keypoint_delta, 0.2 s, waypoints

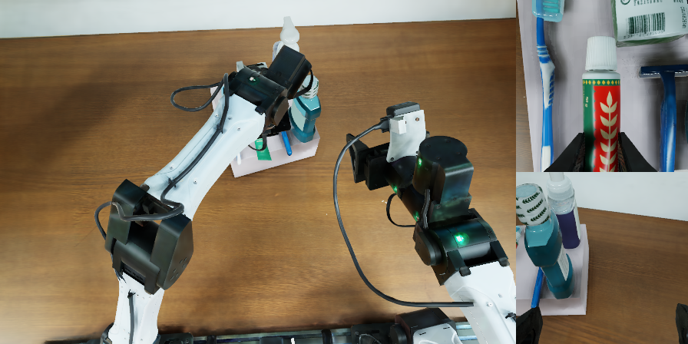R 198 650 318, -24 46 85, 96 -1 28, 83. L -1 752 395, -8 93 37, 97 -1 23, 19. Camera 899, 0 93 36, 100 0 0

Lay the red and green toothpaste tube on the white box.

R498494499492494499500497504 L502517506468496501506495508
